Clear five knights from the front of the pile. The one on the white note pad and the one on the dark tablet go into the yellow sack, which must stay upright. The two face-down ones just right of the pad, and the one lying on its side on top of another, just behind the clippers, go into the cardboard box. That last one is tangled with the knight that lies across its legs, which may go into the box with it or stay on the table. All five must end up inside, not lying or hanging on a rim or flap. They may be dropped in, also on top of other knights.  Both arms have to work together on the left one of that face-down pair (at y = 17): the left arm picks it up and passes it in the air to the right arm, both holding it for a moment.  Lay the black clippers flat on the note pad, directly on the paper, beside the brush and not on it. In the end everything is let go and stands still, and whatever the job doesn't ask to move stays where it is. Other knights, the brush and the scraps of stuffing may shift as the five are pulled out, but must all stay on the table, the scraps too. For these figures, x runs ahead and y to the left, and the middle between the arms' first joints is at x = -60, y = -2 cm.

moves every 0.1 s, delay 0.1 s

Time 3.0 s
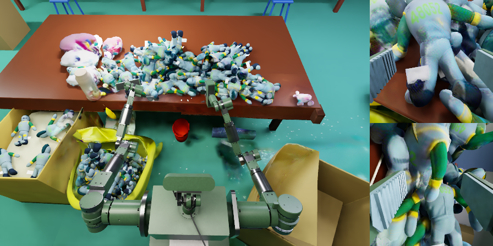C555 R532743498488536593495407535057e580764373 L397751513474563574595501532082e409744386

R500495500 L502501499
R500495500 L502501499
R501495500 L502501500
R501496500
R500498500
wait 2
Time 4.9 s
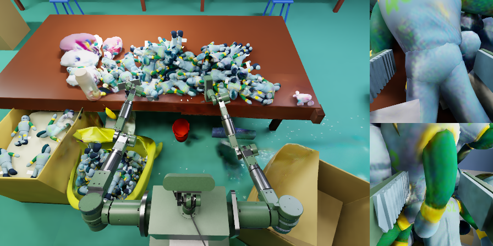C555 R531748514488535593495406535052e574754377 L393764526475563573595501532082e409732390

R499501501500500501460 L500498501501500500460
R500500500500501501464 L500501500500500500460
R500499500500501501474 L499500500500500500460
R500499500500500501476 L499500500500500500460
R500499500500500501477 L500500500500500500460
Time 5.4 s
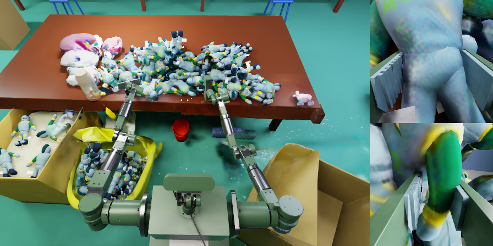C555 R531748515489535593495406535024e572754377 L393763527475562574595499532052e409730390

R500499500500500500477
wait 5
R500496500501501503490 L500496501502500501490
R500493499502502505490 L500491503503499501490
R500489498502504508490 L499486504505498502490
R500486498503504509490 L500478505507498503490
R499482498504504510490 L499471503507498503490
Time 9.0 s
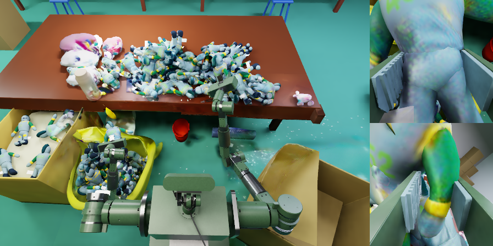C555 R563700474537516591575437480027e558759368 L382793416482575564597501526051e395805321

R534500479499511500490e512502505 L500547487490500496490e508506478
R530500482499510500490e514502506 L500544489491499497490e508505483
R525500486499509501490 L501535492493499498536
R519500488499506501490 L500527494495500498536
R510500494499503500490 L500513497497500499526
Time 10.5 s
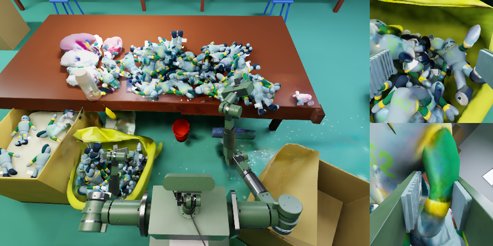C555 R592694460560514579568439459026e563759370 L381815410486585551597501526086e397807310

R618467448510523503490e510495506
R634475426509528503490e513494508
R641490402507533503490e515495507
R636508379504536504490e515495507
R574510427501521503490e509497504
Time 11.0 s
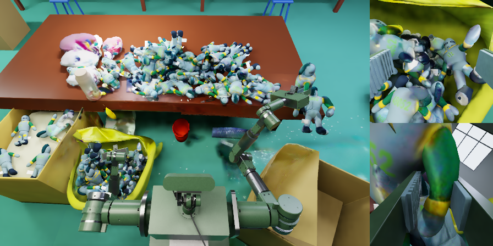C555 R656684421590507543541450424026e568757373 L381815410486585551597501526086e397807310

R562518420499521504490e509496504
R580533372496532506490e513495506
R569547353493536509490e516495506
R541547368492532509490e514496505
R521542390492526509490e512497504
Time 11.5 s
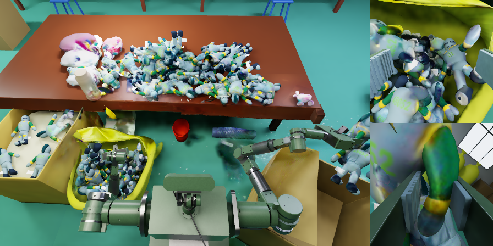C555 R693701358598519489501445416026e575755376 L381815410486585551597501526086e397807310

R507532418493519508490e510497503
R501519453496511505490e506498502
R500507484499503501490e502500500
R500501498
hold
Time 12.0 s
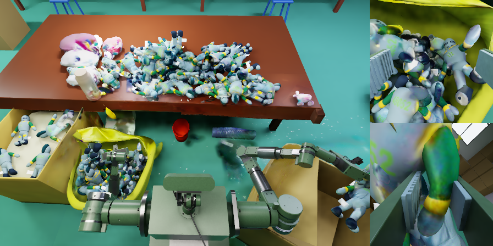C555 R696712328590526464486438423026e578754377 L381815410486585551597501526086e397807310

hold
hold
R500499500500500500540
R500500500500500500540
R500500500500500500534
R500500500500500500514
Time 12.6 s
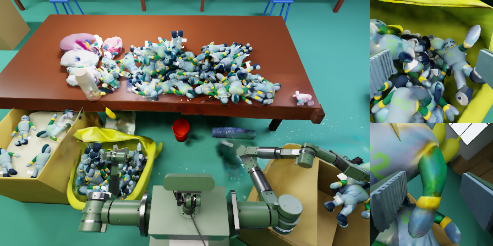C555 R696712328590525464486438423062e578754377 L381815410486585551597501526086e397807310

hold
hold
hold
hold
hold
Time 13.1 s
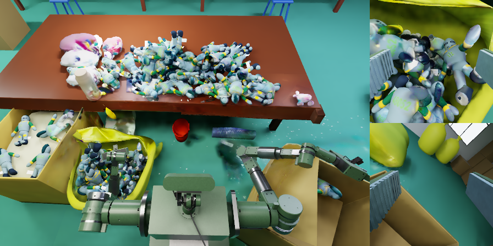C555 R696712328590525464486438423070e578754377 L381815410486585551597501526086e397807310

hold
hold
hold
hold
hold
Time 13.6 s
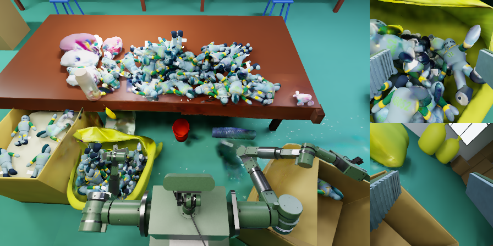C555 R696712328590525464486438423070e578754377 L381815410486585551597501526086e397807310

R501499507501499500500e499499500
R501498527503494499500e495501499
R500496553505487498500e490503496
R496495579507480498500e486505494
R486495601509474499500e482506492
R470497617510470501500e479506491
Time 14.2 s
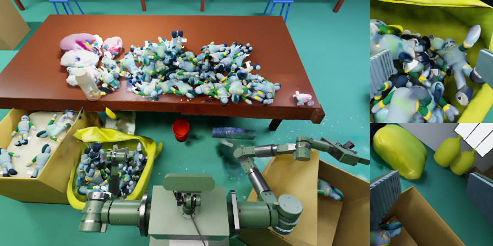C555 R695710355596525489504446416070e573755375 L381815410486585551597501526086e397807310

R451500628510466503500e476507489
R429504632510463506500e474507487
R407509629508462508500e473507485
R387514619505461510500e473508483
R371519602503462512500e474506483
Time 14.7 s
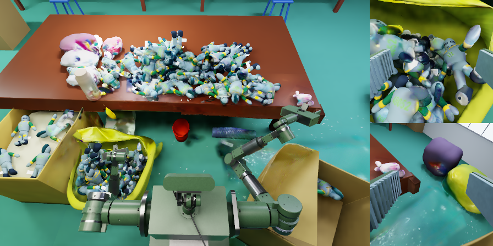C555 R659712425577531555563465431070e560759369 L381815410486585551597501526086e397807310

R363522581501463512500e475506482
R362524560498465512500e477505483
R369523539496469512500e480503485
R383521522496473511500e482502486
R404517509496478508500e485502488
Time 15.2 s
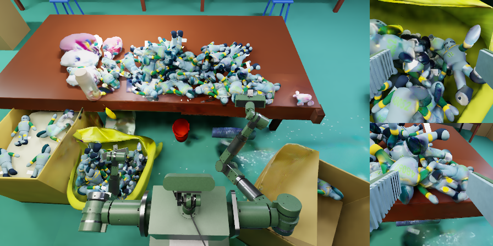C555 R588723462520543588598485486070e548762360 L381815410486585551597501526086e397807310

R429513502496484506500e490501492
R459507500497491504500e494500496
R486502499499497501500e498500498
hold
hold
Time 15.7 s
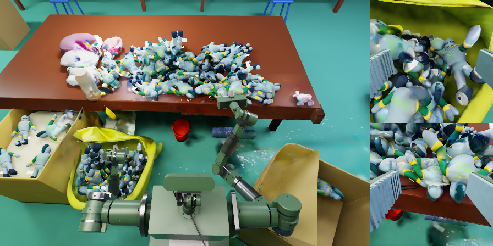C555 R561728463498548587600493507070e544762357 L381815410486585551597501526086e397807311

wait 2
L503488506503498497500
L506476513506497495500
L509463521509496492500
L510454525511494490500
L512447529513493489500
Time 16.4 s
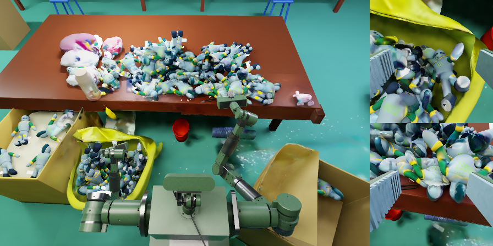C555 R561728463498548588600493507070e544762357 L385803417490580559594489531086e401806319

L514445532514492487500
L516450538513491485492
L518456542511491483492
L521466548509490479490
L522473553507489477492
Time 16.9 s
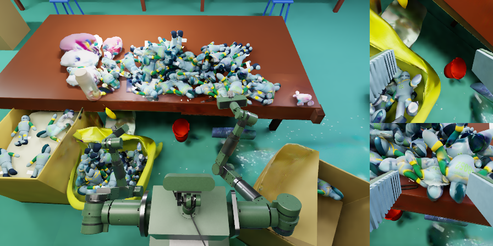C555 R561728463498548588600493507070e544762357 L393777437500567575579455540077e413797340

L524477556506488475490
L525479558506488474492
L525480559506488474491
L524481559506488474492e515478522
L523481555506489476494e506482518
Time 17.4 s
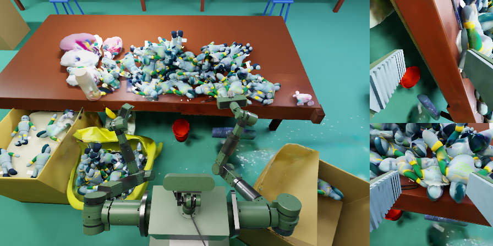C555 R561728463498548588600493507070e544762357 L406766468512555583536420548061e430784356

L520483550505490478500
L517486540504492483500
L513488531503494487500e499490510
L506494516502497493500e492499504
L500498503
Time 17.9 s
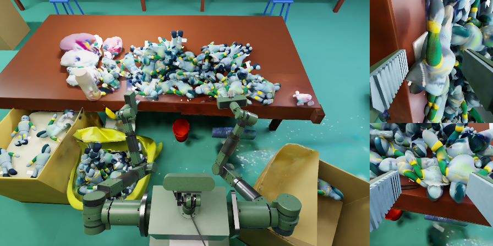C555 R561728463498548588600493507070e544762357 L415759489515544588499411545057e434776363

hold
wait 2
L500503504500500500494
L500505508500500500494
L501507512500500500494e484503502
L501507515500500500495e481503503
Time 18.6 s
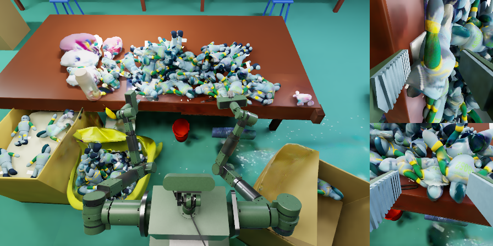C555 R561728463498548588600493507070e544762357 L415760492515543589498410544050e432775364

L500510517500500501493
L501511519500500500494
L502509518
L501508516e487497505
L501506512e486499504
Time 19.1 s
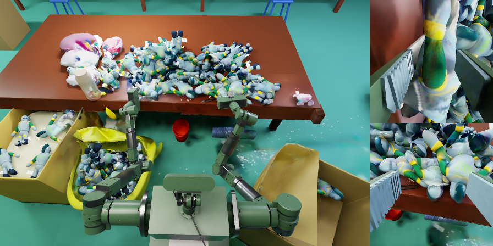C555 R561728463498548588600493507070e544762357 L417766501515543589499410544043e427775366

L500506510
L500502505500500500460
L500500501500500500460
L500500500500500500474
L500500500500500500482
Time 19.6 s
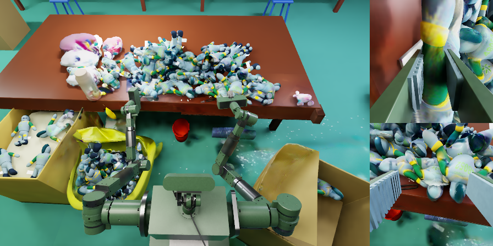C555 R561728463498548588600493507070e544762357 L417768505515543589499410544019e423774368

L500500500500500500482
L500500500500500500482
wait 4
L499496500
L498491500
L497486499
L497481498
L496476494
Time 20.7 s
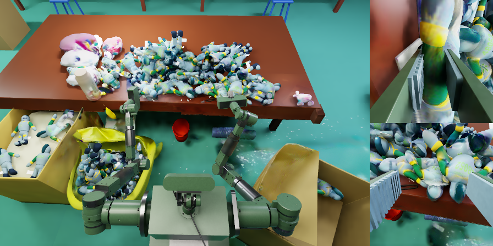C555 R561728463498548588600493507070e544762357 L416764504515545588499411545019e423773369

L495472490
L493471482e492500502
L491471475e491503499
L488478464
L487483455
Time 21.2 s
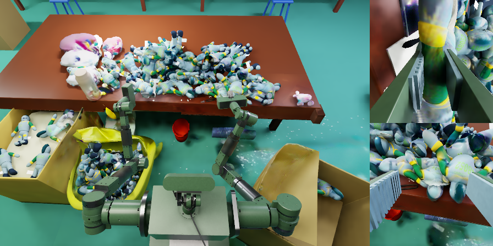C555 R561728463498548588600493507070e544762357 L412749494515543589499410544018e421772369

L485490448
L484495444
L483498442
L482497441
L481504445
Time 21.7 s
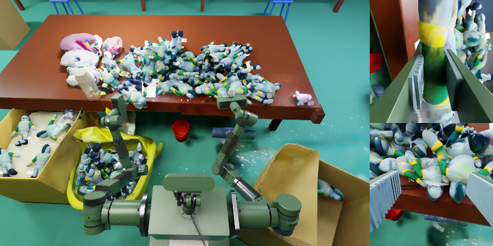C555 R561728463498548588600493507070e544762357 L404744465515544589499410544018e419781361

L481511448
L479522452
L478530456
L477538459
L476543462
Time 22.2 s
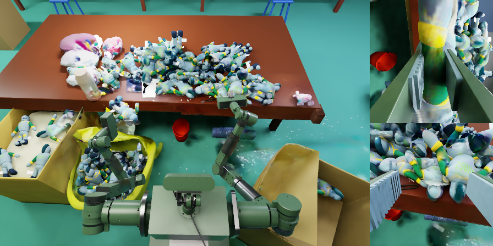C555 R561728463498548588600493507070e544762357 L392754439516543589499410544018e415793346

L476545462
L476544461
L479542461498499500490
L481541460
L485538459498498501490
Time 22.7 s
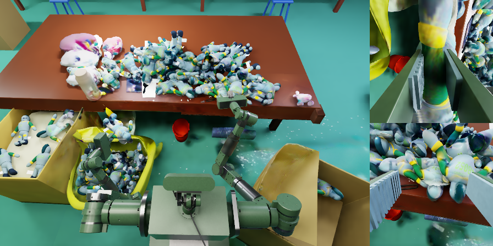C555 R561728463498548588600493507070e544762357 L379777418515544588498411545018e413805319

L488536459497497501490e517507454
L489535459497497500490e519503456
L490533458497496499490
L491534457497496500490
L491534458497497500490
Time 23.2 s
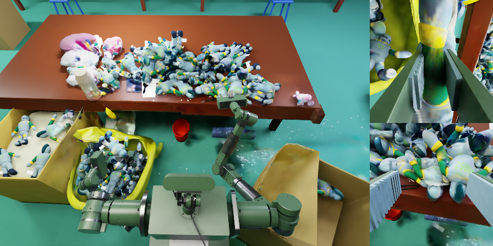C555 R561728463498548588600493507070e544762357 L372797394509549587496413549018e420808291

L492531461496497500490
L492529463497497500490
L494523471498498500540
L496518477498498500540
L498509488499499500538
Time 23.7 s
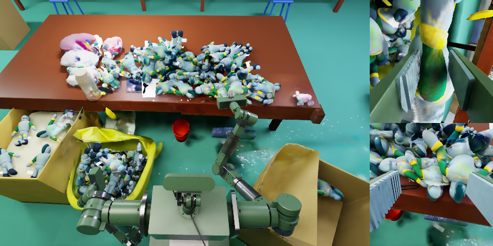C555 R561728463498548588600493507070e544762357 L368809377505552585494415553039e427805273

L500503497499500500518e498499492
Le497499495
hold
hold
hold
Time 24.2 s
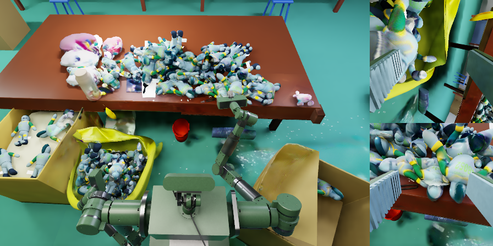C555 R561728463498548588600493507070e544762357 L367811375504553585494416553067e427805271

L505492510500503503500
L510484520500505506500
L515475530500508509500
L519469536500511512500
L521464542500512513500
L523462545500513514500
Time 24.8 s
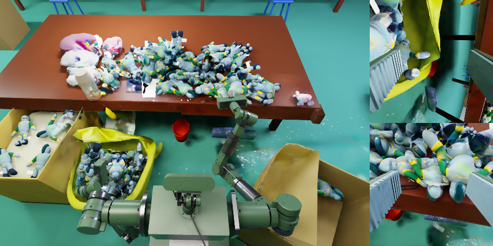C555 R561728463498548588600493507070e544762357 L375800389508555583515417553067e421807285

L523461546501514515500
L523461546500513514500
L523461547501513514500
L523462548502515515500
L524467549502517516500
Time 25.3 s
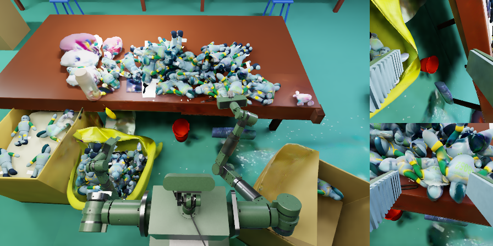C555 R561728463498548588600493507070e544762357 L389779414514557581549425544067e406806316

L525469550503519517500
L526474552505521518500
L527477554506523518500
L527480553506524518500
L526479554506525518500
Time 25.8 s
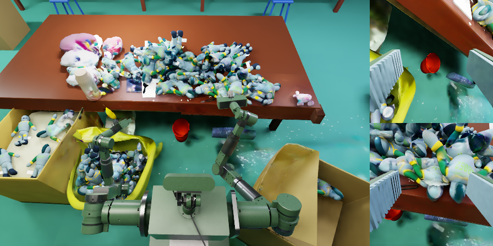C555 R561728463498548588600493507070e544762357 L404766442527557577583446511067e390794342

L527480554506524518500
L526479554507524518500
L527481554506524517500
L528483554506522516500
L530490552506520514500
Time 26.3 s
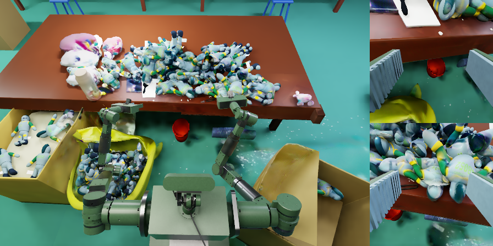C555 R561728463498548588600493507070e544762357 L420757471541561568591478464067e381773364

L532497551505518511500
L531504547504514508500
L531508543504511506500
L526507534503509504500
L520505526502507502500
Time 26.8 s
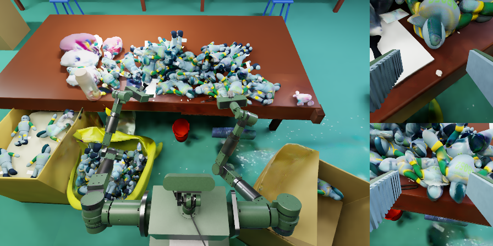C555 R561728463498548588600493507070e544762357 L435759497549563560579498438067e387753380

L511502513502503501500
L503499503
hold
hold
hold
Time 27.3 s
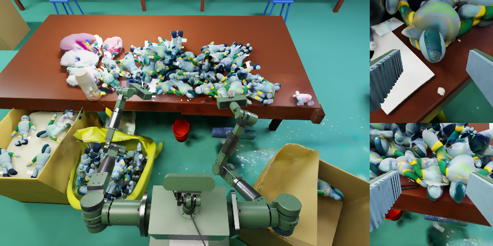C555 R561728463498548588600493507070e544762357 L439759502551563559576501435067e392748383

L503503503
L505506506
L508509509
L510511511
L511512513
L512513514
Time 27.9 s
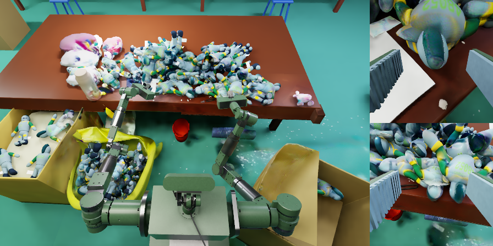C555 R561728463498548588600493507070e544762357 L443764506550563559576500435067e395746385

L512512513
L510511512
L508508510
L507506507
L504502504500500500460
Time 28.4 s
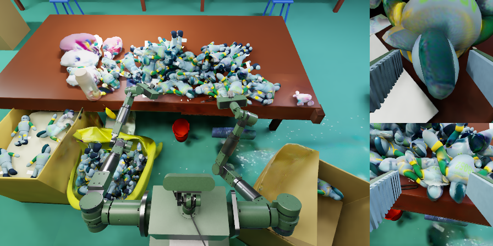C555 R561728463498548588600493507070e544762357 L448770512550563559576501435067e402740387

L501500501500500500460
L500500500500500500460
L501500500500500500460
L500500500500500500460
L500500500500500500460
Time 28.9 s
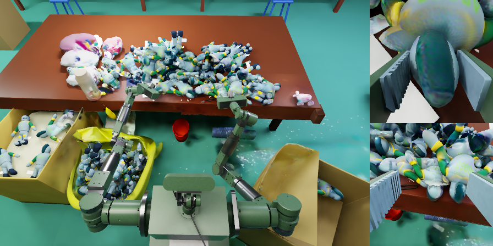C555 R561728463498548588600493507070e544762357 L448771513550563560576500435044e403739388

L501500500500500500460
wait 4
R493503502500496499505 L500498499
R487506504500491499505 L500496497499500501490
R481509505499487498500e525511510 L499495496498500501490
R477511505499484497500e533513513 L498494495498500502490
R476513506499482496506 L498493492498500502490
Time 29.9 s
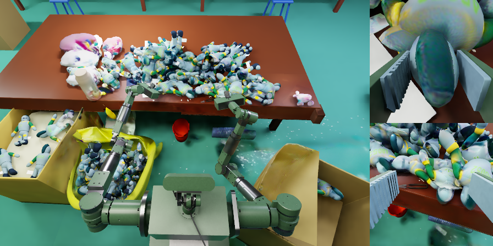C555 R554731465485549586597491522075e549764359 L448769512549565558577500436043e402739388

R472514507498480496506 L497493490
R470514507498480496505e527502513 L496494487499501501490
R470512507499480497500e530502514 L496495485
R473514507499480496500 L495496483
R472513507499481497500 L495498481501500500490
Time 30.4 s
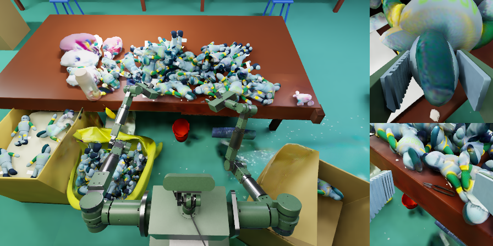C555 R538739469458554573581485557084e562766365 L447765505548567557577499436043e399744386

R475513507500484497500 L495500482503500499490
R478514506501486497500e515498507 L495501482503500498490
R482515506502488498500e515502504 L495505484502500498490
R486516507503491498500 L495508487503500498490
R486516507504493499500 L496510491507499499490
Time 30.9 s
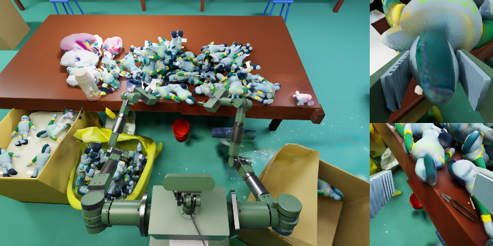C555 R525747472442555560560480577084e567765368 L446766496551563559575502434043e394757379

R486517506504493499500 L497511493510499499490
R487518506504493499500 L498510496514500499490
R487517506504493499500 L499508499519500500490
R489516505504494499500 L499505499523499499490
R490514505504495499500e507503500 L499503499525499498490
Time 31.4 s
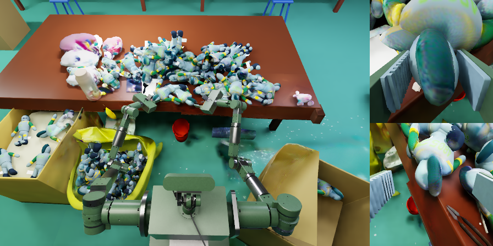C555 R518755476435552556549472582084e568766367 L446769493552542574575518437043e391774367

R491511504502496499500e508502502 L499504499526500498490
R494509504502496499500 L499503499527500498490
R497504502 L498502499524499498490
L498503499521500498490
L500501500517500498490
